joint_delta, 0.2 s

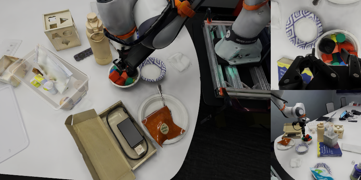R joints 43 19 -21 -124 3 134 61, 486 181 127, -13 -13 -98, 65 73 -18, 68. Camera 440 581 666, 4 -45 -89, -100 -8 0

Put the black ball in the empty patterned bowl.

R487514505502510527470501
